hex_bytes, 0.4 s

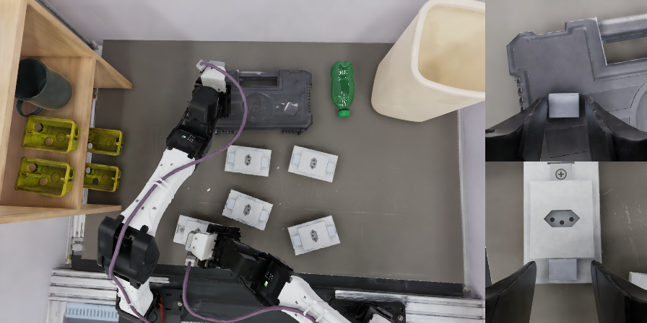R -129 782 -119, -77 60 20, 24 0 97, 50. L -111 776 282, 15 55 82, 98 0 -18, 35. Camera 861, -6 99 11, 100 6 0

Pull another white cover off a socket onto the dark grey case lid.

8068007FA8008008006F87FB8038048008008009AB
